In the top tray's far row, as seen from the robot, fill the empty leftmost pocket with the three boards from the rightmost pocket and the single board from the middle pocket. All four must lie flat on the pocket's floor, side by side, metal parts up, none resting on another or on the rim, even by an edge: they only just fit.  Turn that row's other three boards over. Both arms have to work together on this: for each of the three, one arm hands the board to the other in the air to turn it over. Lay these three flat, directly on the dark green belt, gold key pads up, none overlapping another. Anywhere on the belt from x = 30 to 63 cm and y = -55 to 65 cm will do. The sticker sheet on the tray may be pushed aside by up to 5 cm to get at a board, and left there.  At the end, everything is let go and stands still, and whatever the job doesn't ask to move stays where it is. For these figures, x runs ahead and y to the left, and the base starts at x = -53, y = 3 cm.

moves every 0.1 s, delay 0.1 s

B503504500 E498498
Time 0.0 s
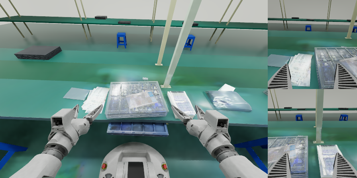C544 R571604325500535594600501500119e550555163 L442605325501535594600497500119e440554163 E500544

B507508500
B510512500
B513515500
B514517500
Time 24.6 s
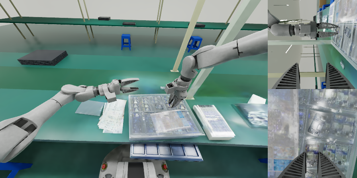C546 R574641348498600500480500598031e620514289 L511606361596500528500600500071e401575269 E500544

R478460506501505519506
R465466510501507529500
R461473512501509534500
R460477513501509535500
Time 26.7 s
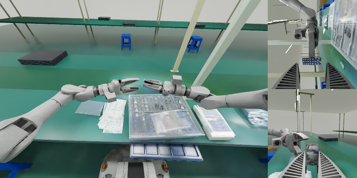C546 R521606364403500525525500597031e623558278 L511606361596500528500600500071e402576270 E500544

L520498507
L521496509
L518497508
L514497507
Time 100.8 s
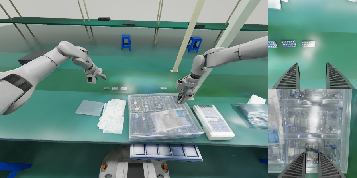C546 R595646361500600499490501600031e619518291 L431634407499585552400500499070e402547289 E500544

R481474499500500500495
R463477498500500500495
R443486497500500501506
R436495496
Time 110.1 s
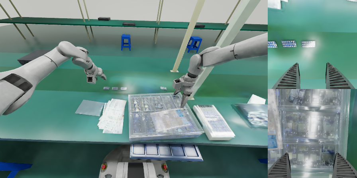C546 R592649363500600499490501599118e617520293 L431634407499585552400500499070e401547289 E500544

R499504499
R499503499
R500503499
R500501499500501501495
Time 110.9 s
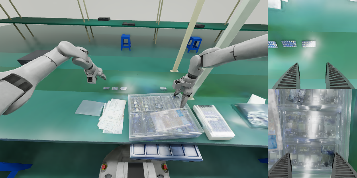C546 R592650362500600499490501600109e617521293 L431634407499585552400500499070e402547289 E500544

R499499506500500500492
R499499505500500500492
R499500503499501500492
R499500502499501500492
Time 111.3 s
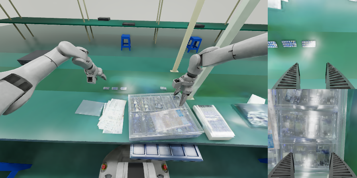C546 R592649365500600500490500600095e617521294 L431634407499585552400500499070e401547289 E500544

R498501503499500500492
R499501502499500501492
R499501502499501501492
R499501502499501500492
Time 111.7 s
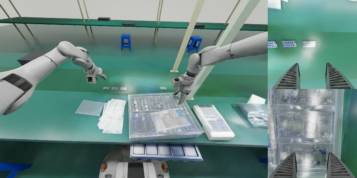C546 R592649367500600500490500600080e615522295 L431634407499585552400500499070e401547289 E500544

R498501502499500500492
R498500502499500500492
R499500503499501501492
R499501503499501501492
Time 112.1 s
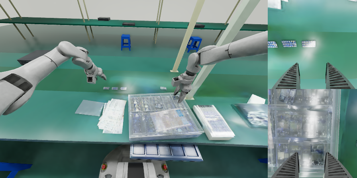C546 R592649369500600500490500600068e614522296 L431634407499585552400500499070e401547289 E500544

R499502502499500500492
R498502503499500500492
R498502504499500500492
R499502504499501500492
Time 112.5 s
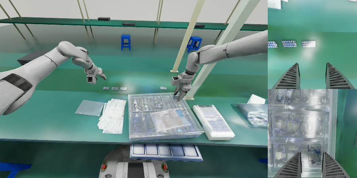C546 R592649371501600500490500599053e613523297 L431634407499585552400500499070e401547289 E500544

R499502503499501501492
R499501501500500501492
R499501499500500500492
R499501499500500500495
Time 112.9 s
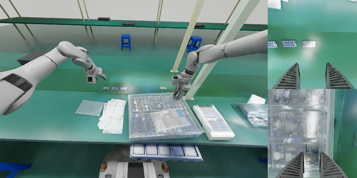C546 R591649371500600499490501600040e612524298 L431634407499585552400500499070e402547289 E500544

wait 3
R500502500
R500502500
R500502500
R500502500
R500502500500501500495
R500502500500501500495
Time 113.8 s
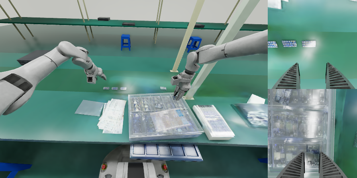C546 R591649371500600499490501599039e612524298 L431634407499585552400500499070e401547289 E500544

R500502500500501500492
R501501501500501500492
R501489500500501500492
R501476500500501500492
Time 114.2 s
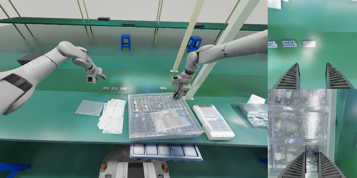C546 R590648371500600499490500599031e612523298 L431634407499585552400500498070e401547289 E500544

R484473498500501500495
R466477495500501500495
R447487493500500500506
R438494494
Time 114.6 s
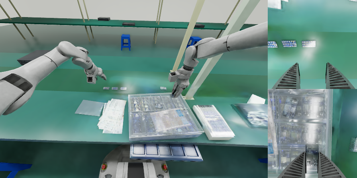C546 R578639370499600500490500600031e610518299 L431634407499585552400500499070e402547289 E500544

R435499491
R436502489
R436504488
R436504488
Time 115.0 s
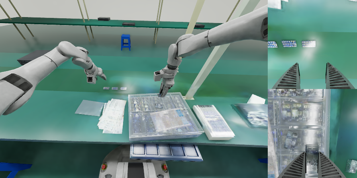C546 R551638367499600501490499600031e598516306 L431634407499585552400500499070e402547289 E500544

R437504488
R438504489
R437504490
R437504489
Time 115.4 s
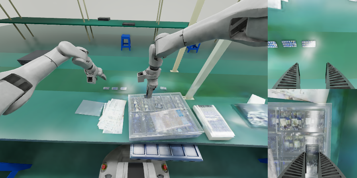C546 R525638364499600500490499599031e582519312 L431634407499585552400500499070e402547289 E500544

R447509490
R458513491
R478518494
R493521496
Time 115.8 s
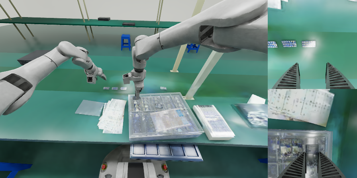C546 R507643361499600500489500599031e568525315 L431634407499585552400500498070e402547289 E500544

R501515497
R503507498
R503502500
R503502500
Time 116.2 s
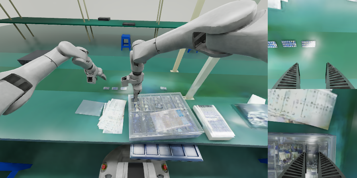C546 R507645360499600500490500599031e566527315 L431634407499585552400500499070e402547289 E500544

R503502500
R503502500
R502501500
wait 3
R500502502
R500502505
